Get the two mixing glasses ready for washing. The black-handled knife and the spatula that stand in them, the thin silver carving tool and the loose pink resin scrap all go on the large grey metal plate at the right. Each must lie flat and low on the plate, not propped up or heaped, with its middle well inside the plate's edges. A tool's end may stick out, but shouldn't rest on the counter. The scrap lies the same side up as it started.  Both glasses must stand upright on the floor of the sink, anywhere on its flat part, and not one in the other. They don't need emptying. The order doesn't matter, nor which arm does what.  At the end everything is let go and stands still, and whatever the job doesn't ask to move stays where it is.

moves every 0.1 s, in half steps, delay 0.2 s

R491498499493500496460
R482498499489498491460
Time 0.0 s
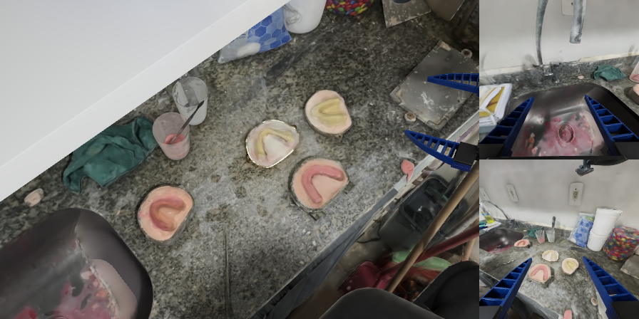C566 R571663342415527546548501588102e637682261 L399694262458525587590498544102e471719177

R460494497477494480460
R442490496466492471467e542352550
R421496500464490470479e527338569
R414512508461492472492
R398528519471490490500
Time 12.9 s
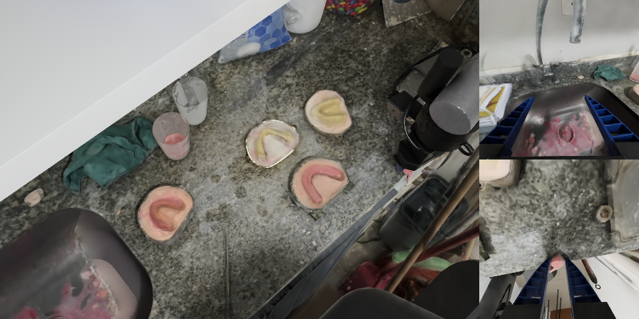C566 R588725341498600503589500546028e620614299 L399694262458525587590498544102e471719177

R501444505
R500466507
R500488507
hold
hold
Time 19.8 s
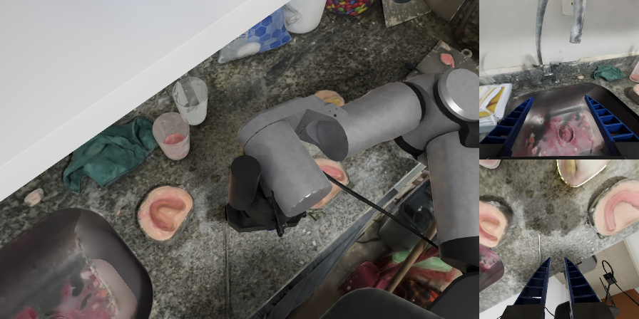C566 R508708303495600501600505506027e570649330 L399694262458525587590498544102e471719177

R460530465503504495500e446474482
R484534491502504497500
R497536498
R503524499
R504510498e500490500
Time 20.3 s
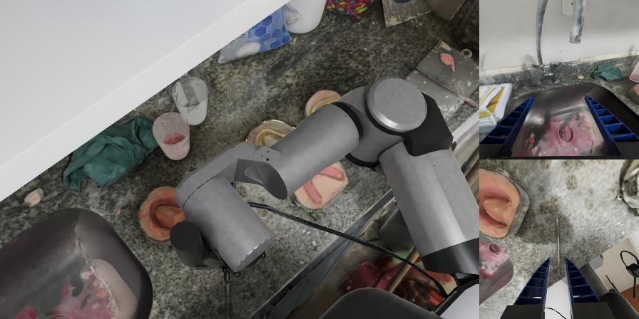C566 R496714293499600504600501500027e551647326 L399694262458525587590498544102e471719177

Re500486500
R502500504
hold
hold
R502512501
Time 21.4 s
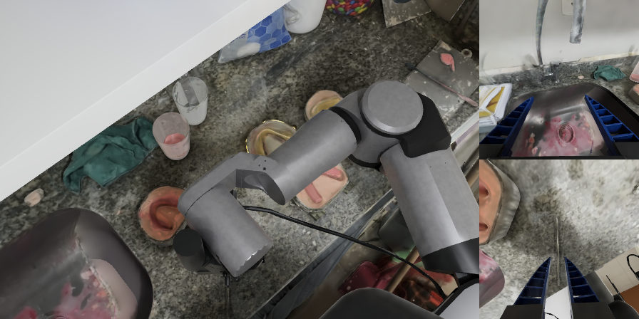C566 R496723292500600503600500500027e551649327 L399694262458525587590498544102e471719177

R501506498500500500473
R500502500500500500487
hold
hold
hold
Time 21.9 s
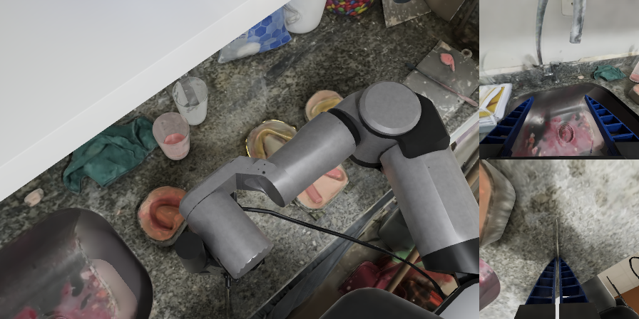C566 R496725293500600504600500500005e551649327 L399694262458525587590498544102e471719177

R500480500
R500460500
R496444502
R495444504
R495466504
R495486504e501482498
R499496502e501488498
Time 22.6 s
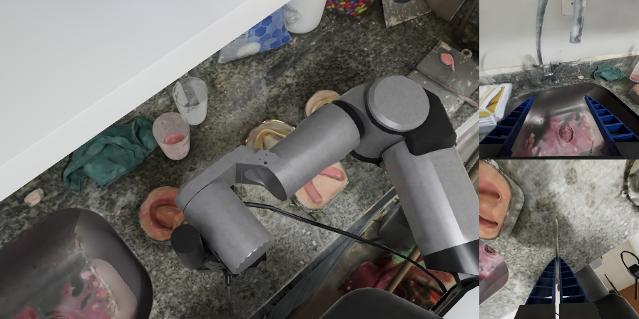C566 R496717292500600503600500501005e551645326 L399694262458525587590498544102e471719177

R498498503
R499498502
hold
R508492507500498500496
R514486513
R541482533502490497496
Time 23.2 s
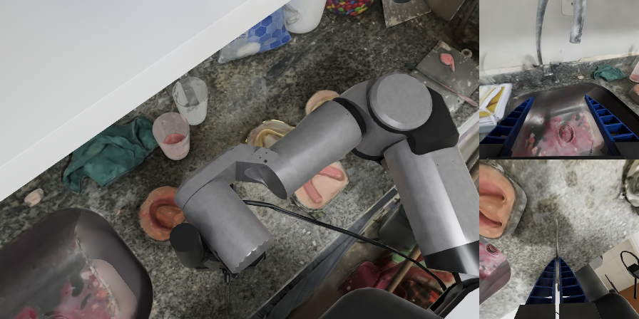C566 R496715293500600503600500501005e552643326 L399694262458525587590498544102e471719177

R566480550504484498496
R587478569504482498496
R599474577503480495496
R603476581504482493496e618470500
R603480581503480495496e618472488
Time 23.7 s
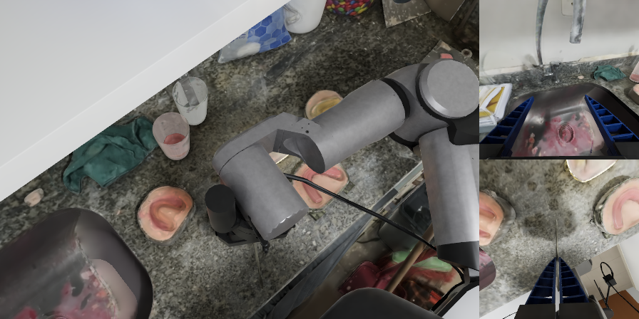C566 R511710305502600505599498514005e568639329 L399694262458525587590498544102e471719177

R604486584503480495496
R605488582503482495496
R605494582505484496496
R604498584504484498496
R605504585502482497496
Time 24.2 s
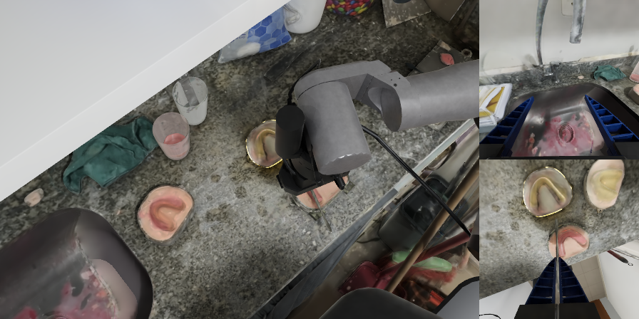C566 R537706326505599509594492534005e596633325 L399694262458525587590498544102e471719177

R604506587505484496496
R604510587505486496496
R605510585503486495496
R607510586501486494496
R607510586502484497496
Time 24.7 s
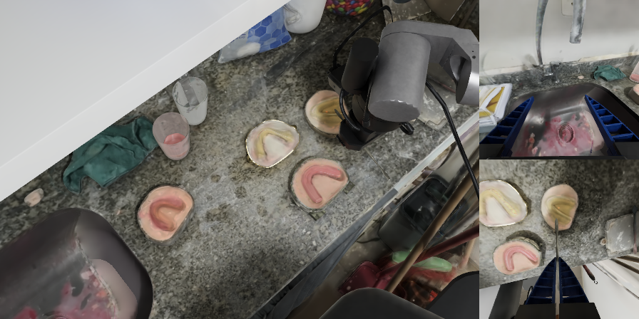C566 R563706349505599514585488552005e615628313 L399694262458525587590498544102e471719177

R607510586502484497496
R609508583500486496496
R606506583499484495496
R606506583499484495496
R600512582498482496496
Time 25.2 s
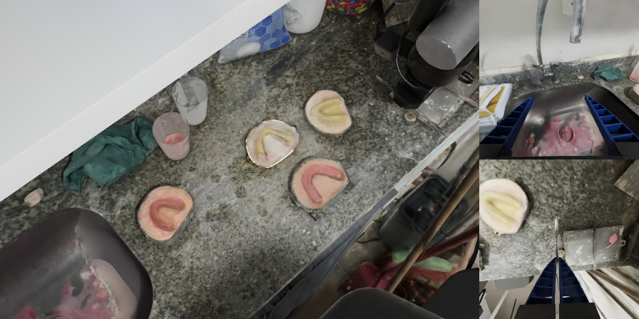C566 R587708369506598516574485566005e620626309 L399694262458525587590498544102e471719177

R601516580498482496496
R583524565499488497496
R561532547499494497496
R530548524e488542521
R508560507e502536508
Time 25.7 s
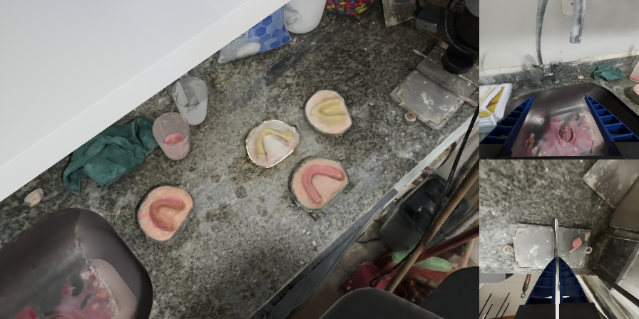C566 R613711391507598516559483579005e615633316 L399694262458525587590498544102e471719177

R499550497
R500534496
R497516498
R497508498
R497504498
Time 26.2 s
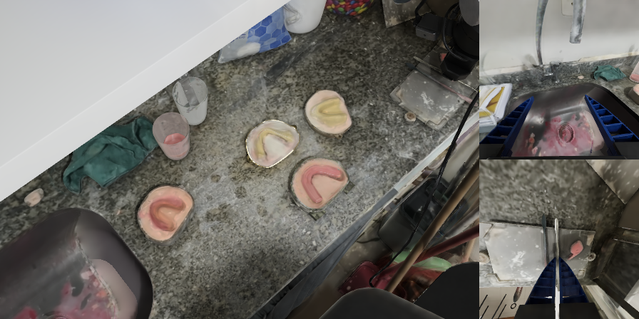C566 R616721393507598516559483579005e613639318 L399694262458525587590498544102e471719177

hold
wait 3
R498502499500500500514
R500500500500500500509
R500500500500500500506
hold
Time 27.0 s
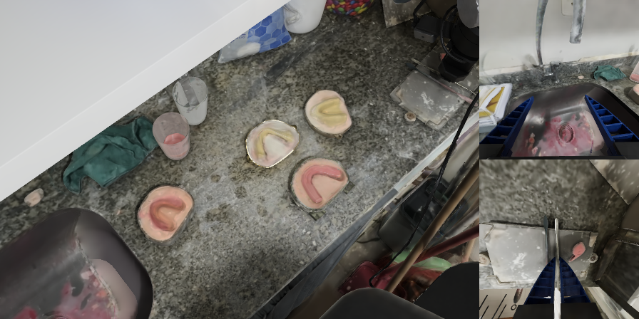C566 R616722392507598516559483579011e614640318 L399694262458525587590498544102e471719177

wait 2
R501484498
R499468497
R493448496
R487438495
R455444494507500509540
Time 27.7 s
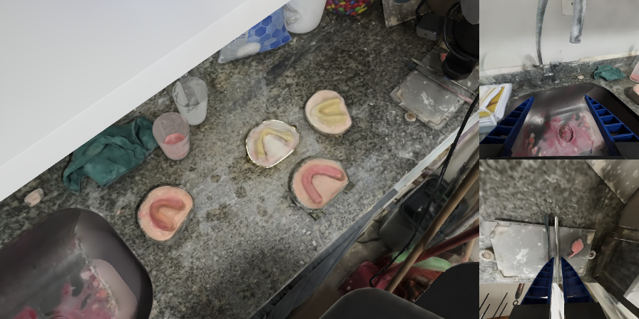C566 R616718391507599515559483579014e614638317 L399694262458525587590498544102e471719177

R422456491512502514540
R392466486517502519528
R379470480517502522509
R373472476516502524500
R371472478516502524500
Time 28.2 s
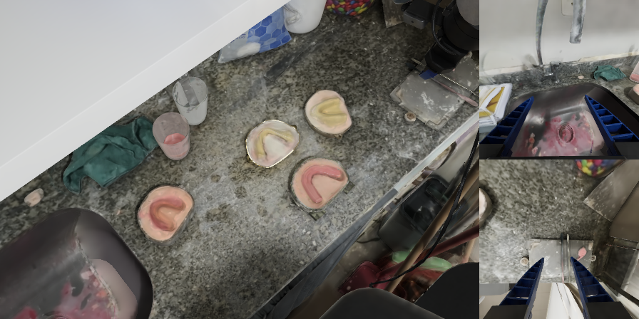C566 R598707389497597525564483575054e618629312 L399694262458525587590498544102e471719177

R369472479517500522500
R368470480517500522500
R364470478517500522500
R365470477517500522500
R360472474515500522500
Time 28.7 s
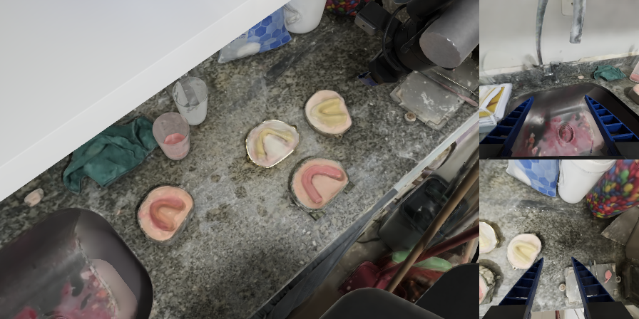C566 R566700384479589539571486569055e620625308 L399694262458525587590498544102e471719177

R362472475515500522500
R362472475516500521500
R363472473516500521500
R358470473515500522500
R361472472515500522500e434594561
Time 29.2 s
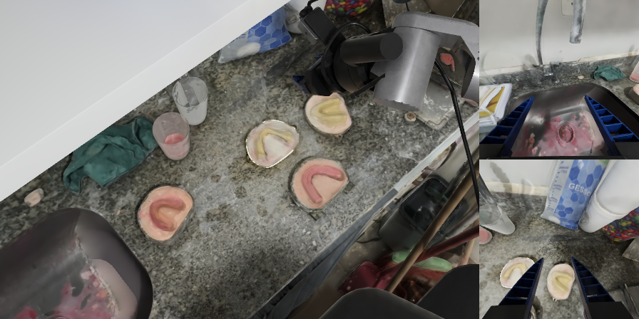C566 R532694380465577553577491564055e614631315 L399694262458525587590498544102e471719177

R359472471516500521500e416604560
R360478469512502523500
R365476474513500521500
R370480480514500520500
R403496496508500514500
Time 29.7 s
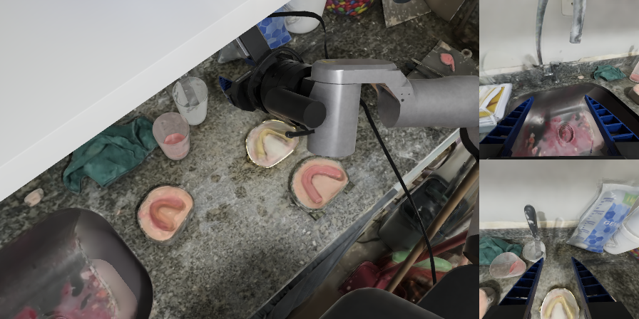C566 R498686375454561565580497560055e595650328 L399694262458525587590498544102e471719177

R431510506503500506500
R461514523
R471518522
R488510516
R495502504e497512498
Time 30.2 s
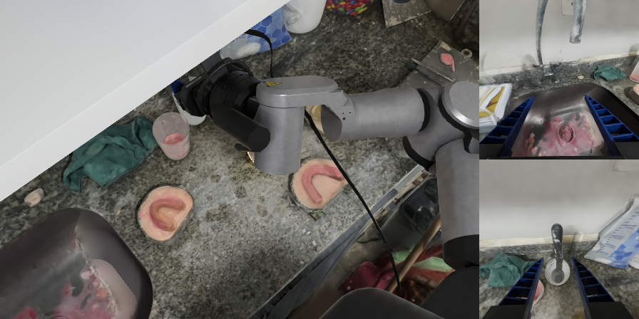C566 R479687376450553568580500559055e579658331 L399694262458525587590498544102e471719177

Re498510499
hold
hold
hold
R496504507
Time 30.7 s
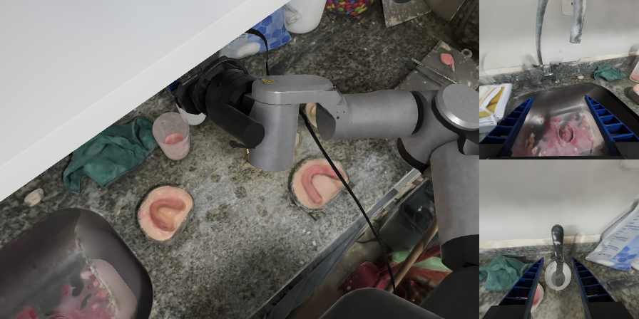C566 R478688377450553568580500559055e577660330 L399694262458525587590498544102e471719177

R490510513
R481520524
R474530533
R478524529
R484516519
R490506508500500500460
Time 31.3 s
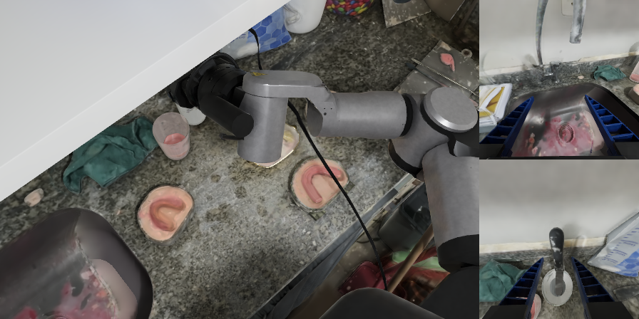C566 R474691382450553569581500559055e574662330 L399694262458525587590498544102e471719177

R496502500500498500460
R498498499502498501460
R498500499499500502475
R500500500500500500476
R500500500500500500476
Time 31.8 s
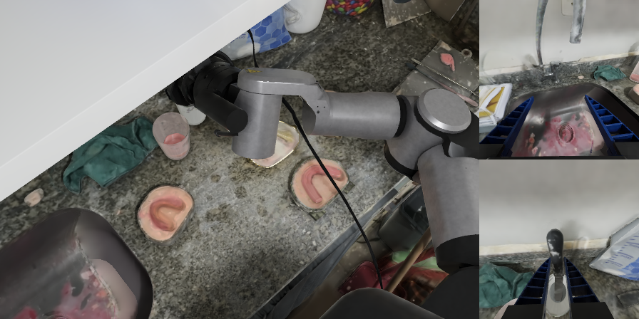C566 R472693385450553568580500559025e572663330 L399694262458525587590498544102e471719177

R498486499
R497474501
R496440507
R497412512
R495394513
R494396510
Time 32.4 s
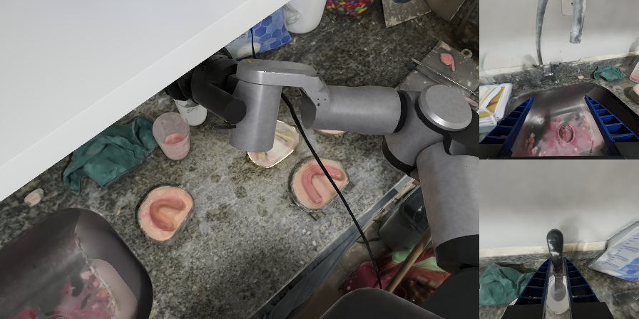C566 R472687385450554568580500560025e571659330 L399694262458525587590498544102e471719177

R495424509
R496450507
R501480503e491500499
R500490500e496506500
R498500499
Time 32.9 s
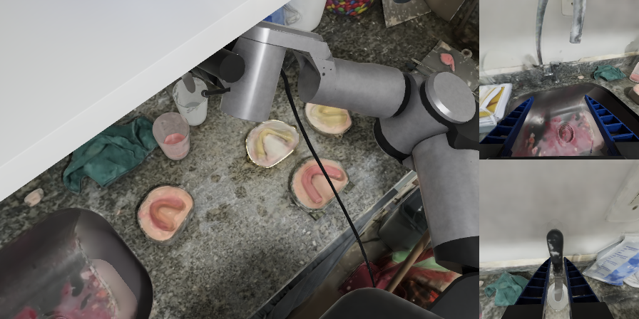C566 R471669387450553569581500559025e567651331 L399694262458525587590498544102e471719177

hold
hold
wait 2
R509498501
R516496500497500498490
R547506500490498489490
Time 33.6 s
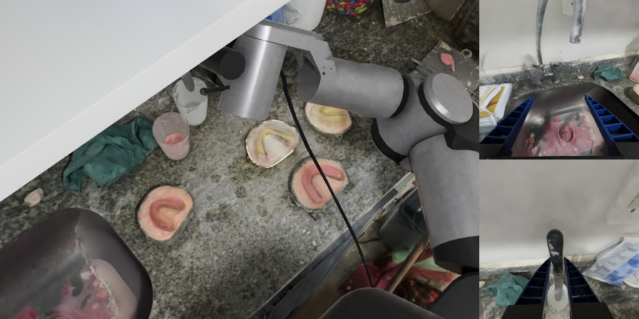C566 R471668387450553568581500559025e567651331 L399694262458525587590498544102e471719177

R574514500486496485490
R605520503483498481490
R620528501480496479490
R625530501480496479490
R625532504480498479490
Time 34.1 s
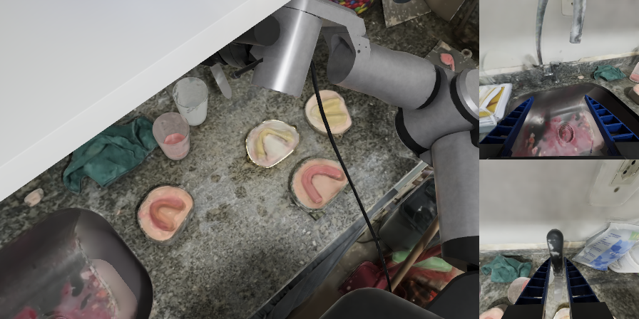C566 R488672385455567559578497563025e577648331 L399694262458525587590498544102e471719177

R626534502481496477490
R627536505480496479490
R627538505482496480490
R629538506482496480490
R630540504482496480490
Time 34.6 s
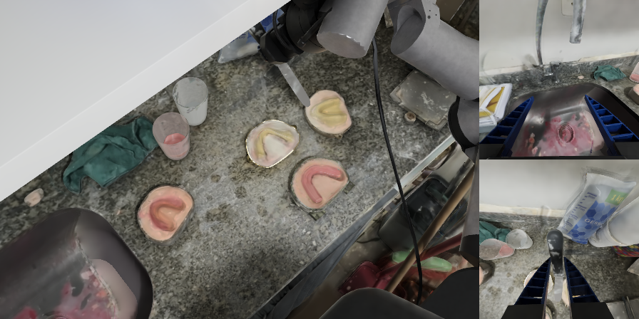C566 R516680385466583544573495568025e593645328 L399694262458525587590498544102e471719177

R630540504481496482490
R628542503481496482490
R628542503482496480490
R627542500482496480490
R628544499482498480490
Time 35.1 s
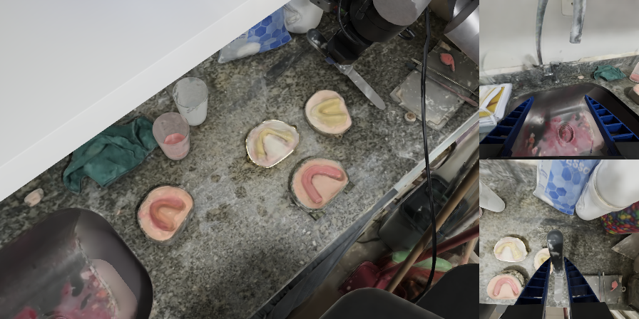C566 R551692385480595525566494575025e605641323 L399694262458525587590498544102e471719177

R628544499482498480490
R628544496482498480490
R626546495482500480490
R625550497482500480490
R597556497485498486490
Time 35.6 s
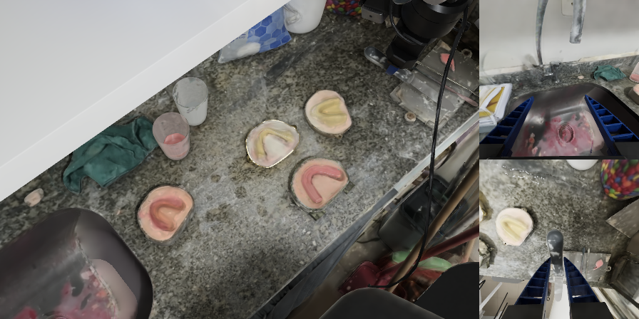C566 R583703385497600509561495579025e608642322 L399694262458525587590498544102e471719177

R572556496487500490490
R539560497494502494490
R510562499
R502546497
R499530497
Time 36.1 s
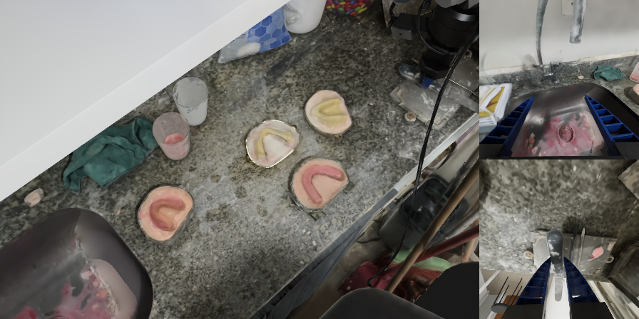C566 R603717384507600499560496580025e607647323 L399694262458525587590498544102e471719177

R498514499
R498506499
hold
hold
hold
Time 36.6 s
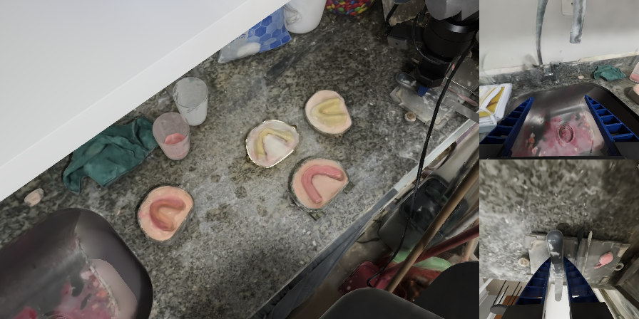C566 R603722384507600499560497580025e607649323 L399694262458525587590498544102e471719177

hold
hold
hold
R500500500501500498514
R500500500500500500512
R502498501498498499509
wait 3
R498484499
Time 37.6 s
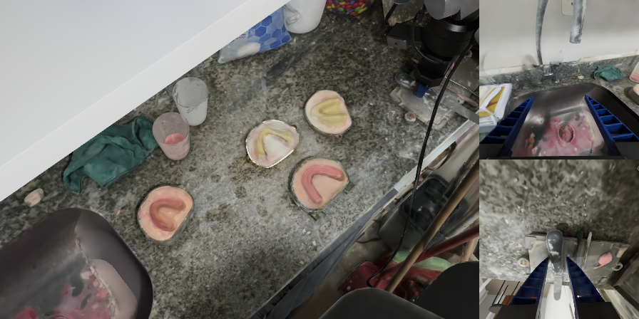C566 R603722384508600499559497580036e607649323 L399694262458525587590498544102e471719177

R498468499
R495448501
R492436502503502502500
R456444493508504507540
R423458481512506512540
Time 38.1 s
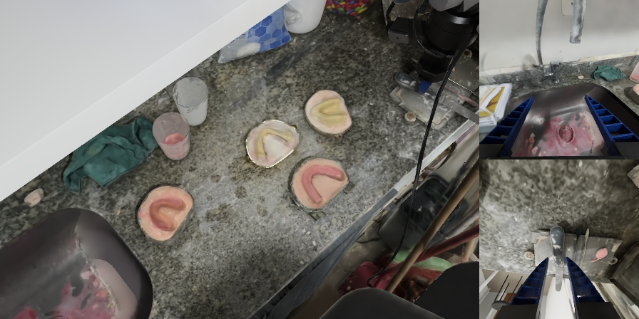C566 R602715383508600498559497580036e607646323 L399694262458525587590498544102e471719177

R397470470512504514540
R389470465514506515527
R380472460513506517515
R382474456510508518505
R378476454509508519500
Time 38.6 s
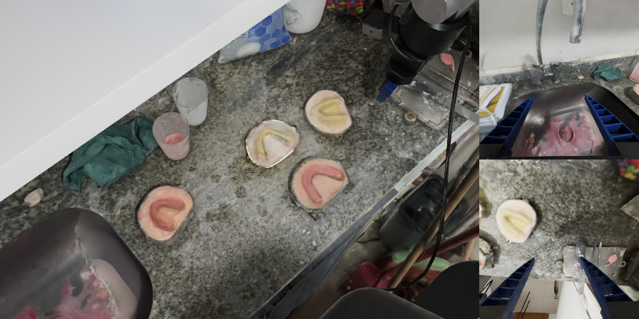C566 R577706377495600508567498574093e613639319 L399694262458525587590498544102e471719177

R377474453509508519500
R376472450507508520500
R373472451506508522500
R372474450506508522500
R370472449507508523500e460546532
